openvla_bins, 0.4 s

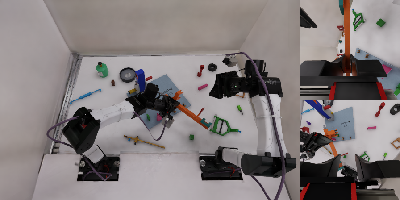R 294 -38 788, -45 -12 89, 88 -23 42, 50. L 136 27 876, 93 22 30, -35 79 50, 16. Camera 950, -1 -50 -87

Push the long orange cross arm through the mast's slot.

128 128 128 128 127 128 135 128 128 128 127 128 127 0
